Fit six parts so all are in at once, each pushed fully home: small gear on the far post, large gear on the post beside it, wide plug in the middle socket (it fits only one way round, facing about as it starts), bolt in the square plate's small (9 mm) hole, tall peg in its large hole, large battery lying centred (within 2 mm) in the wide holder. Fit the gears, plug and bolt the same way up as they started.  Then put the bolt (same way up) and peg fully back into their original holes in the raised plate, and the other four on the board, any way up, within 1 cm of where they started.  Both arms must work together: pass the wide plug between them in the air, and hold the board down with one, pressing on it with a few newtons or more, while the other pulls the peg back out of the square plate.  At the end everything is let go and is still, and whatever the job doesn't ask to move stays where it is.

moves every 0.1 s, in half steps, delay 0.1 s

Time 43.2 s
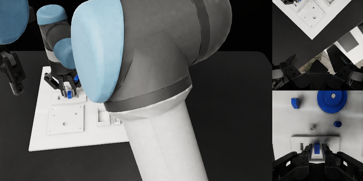C545 R441670410500600500599500513026 L428605353498600499577501436085

R500476500
R498462501
R513444509
R530432517
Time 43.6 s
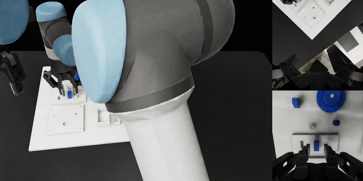C545 R442667409501600500599499513031 L428605353498600499577501436085

R525446517
R511470510
R498488505
R500490504
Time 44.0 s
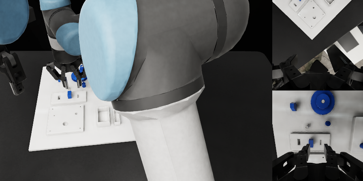C545 R445660411501600500599499513031 L428605353498600499577501436085

R500490504
R500490504
R500492504
R499494503
hold
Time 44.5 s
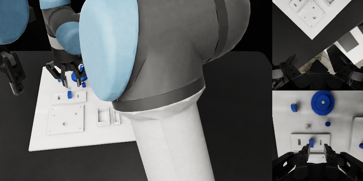C545 R445659411500600500599500513031 L428605353498600499577501436085

hold
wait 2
R551506529
R667522582
R773536615
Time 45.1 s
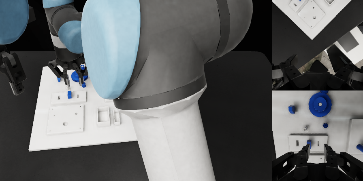C545 R451660415500600500599500513031 L428605353498600499577501436085

R703528579
R638520542
R552510512
R541508508
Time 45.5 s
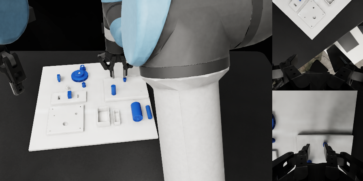C545 R485664428500600501599500513031 L428605353498600499577501436085

R500502496
R500502496
hold
hold
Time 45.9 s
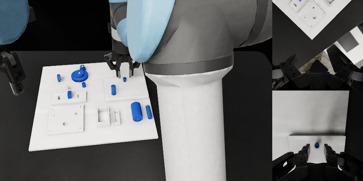C545 R488664429500600500599500513031 L428605353498600499577501436085

hold
R500510500
R500526500
R499532498
R499524498
R499512498
R499506498
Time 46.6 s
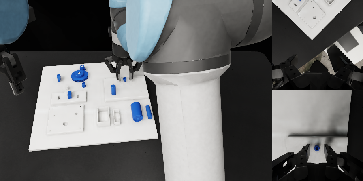C545 R488668429500600501599500513031 L428605353498600499577501436085

R499506498
R499506498
R499504498
hold
R500502500498500501468
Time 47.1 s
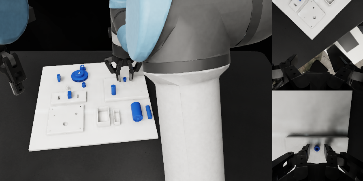C545 R488668429500600501599500513031 L428605353498600499577501436085

R500502500498500501468
R500500500500500500471
R501498502500500500487
R501498502500500500489
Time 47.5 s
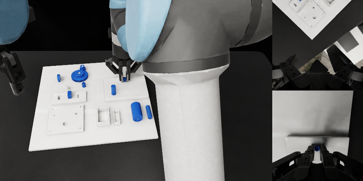C545 R488669428500600500599500513011 L428605353498600499577501436085

R501498502500500500489
R501500502500500500489
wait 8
R499496503
R499494503
R499490503
